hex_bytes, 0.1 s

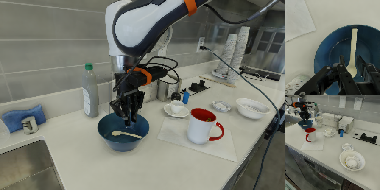R -15 305 431, 14 98 -11, -64 1 -77, 29. Camera 393, 3 43 90, 100 -8 0

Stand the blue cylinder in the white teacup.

80673D8048087EB7F36D5
